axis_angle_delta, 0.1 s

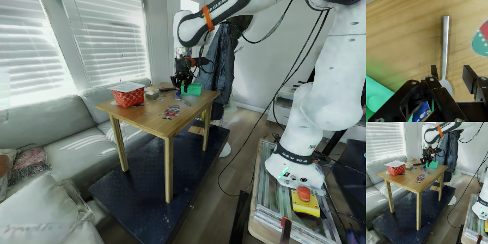R 560 -25 65, 0 0 -100, 39 92 0, 39. Camera 192 601 302, 43 -74 -52, -86 -51 1

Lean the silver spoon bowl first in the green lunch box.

position: -0.2 0.1 -3.0; rotation: 0.49 0.42 0.76 0.5; gripper: 3.3
